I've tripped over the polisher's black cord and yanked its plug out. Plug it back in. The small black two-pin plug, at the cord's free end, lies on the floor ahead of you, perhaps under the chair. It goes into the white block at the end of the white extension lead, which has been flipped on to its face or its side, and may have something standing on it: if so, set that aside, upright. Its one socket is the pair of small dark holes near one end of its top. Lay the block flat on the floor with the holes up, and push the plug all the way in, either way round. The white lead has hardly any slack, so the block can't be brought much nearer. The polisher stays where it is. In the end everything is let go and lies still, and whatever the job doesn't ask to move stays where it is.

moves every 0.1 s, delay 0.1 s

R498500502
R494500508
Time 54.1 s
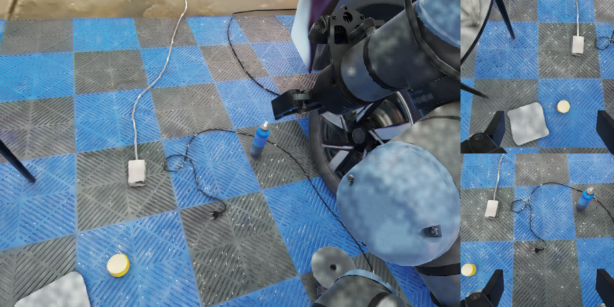C552 R543589345485587547595500530088 L405592299488589544595497532088

R486500518
R478501529502500500500
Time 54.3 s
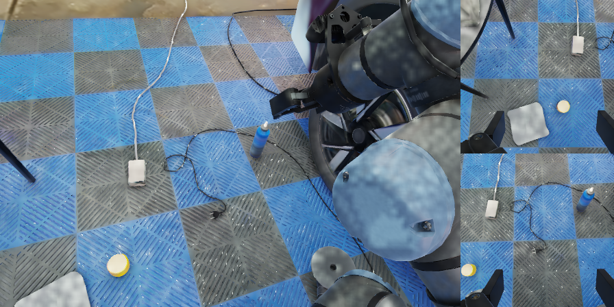C552 R541589347486587546595500530088 L405592299488589544595497532088

R470503538503501500500
R463506546503501500500
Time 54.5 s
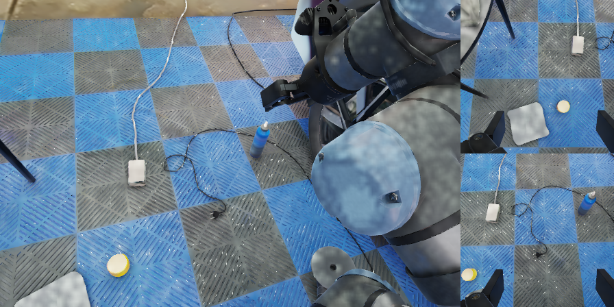C552 R536590354486586548595499530088 L405592299488589544595497532088

R455509552503501500500
R448515558503500500500
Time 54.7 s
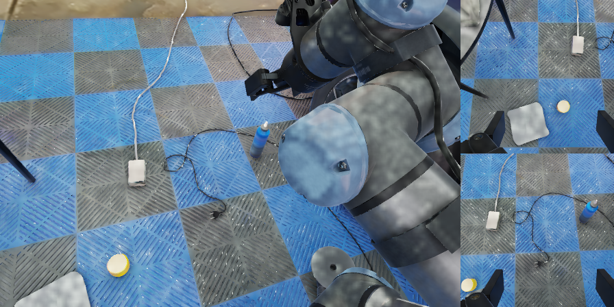C552 R529591363486586549596499529088 L405592299488589544595497532088

R441522562504501500500
R436529565504501500500
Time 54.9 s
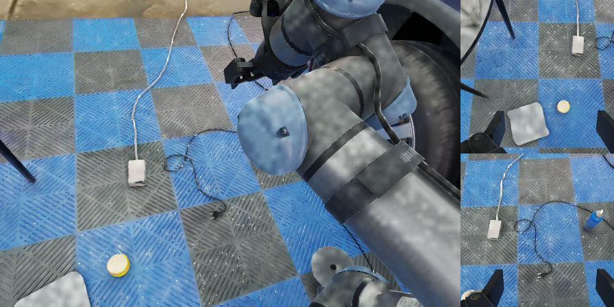C552 R519595374486585551596498529088 L405592299488589544595497532088

R431537566505501500500
R427547566505501500500
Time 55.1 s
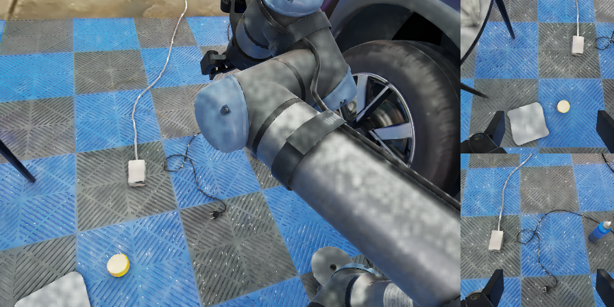C552 R506601386487583554596497528088 L405592299488589544595497532088

R423557563505501500500
R421567559505501500500
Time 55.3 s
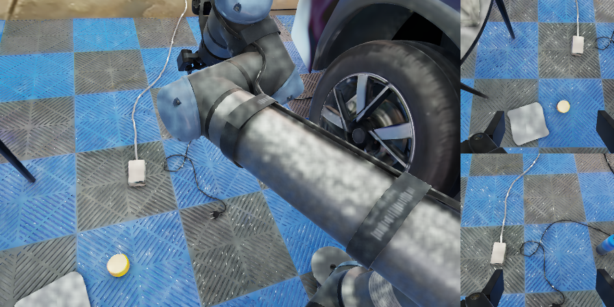C552 R492611398487581557596496527088 L405592299488589544595497532088

R422576554505501501500
R424586548505502501500
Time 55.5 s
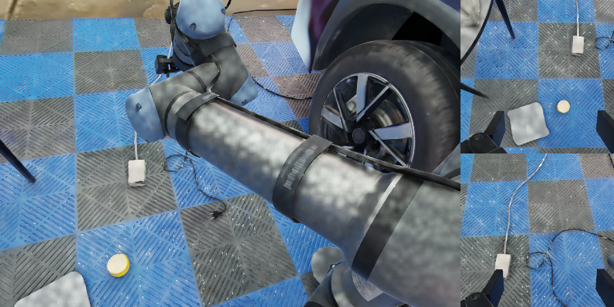C552 R478625408487579559596496526088 L405592299488589544595497532088

R427594540505502502500
R431602532506501501500
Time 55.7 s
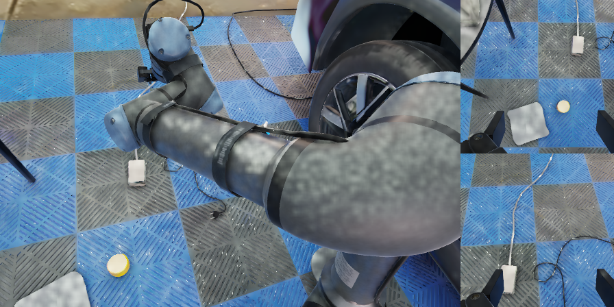C552 R465642416487577562597496525088 L405592299488589544595497532088

R438607523506501502500
R445611515505501502500
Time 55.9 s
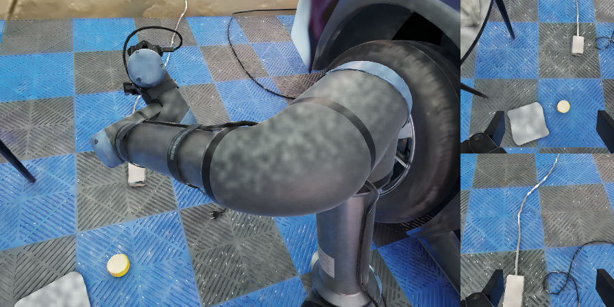C552 R453661421487575565597496524088 L405592299488589544595497532088

R453613506505502502500
R462613499505501502500
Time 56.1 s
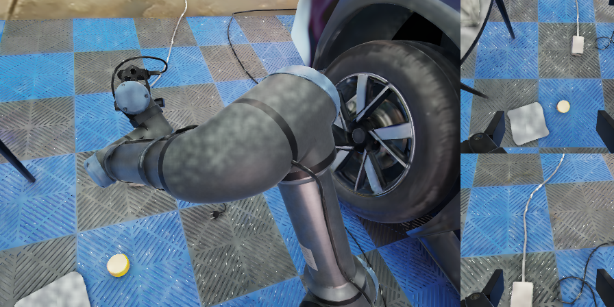C552 R444682423486573567597497523088 L405592299488589544595497532088

R471610492505501502500
R480606487504501502500
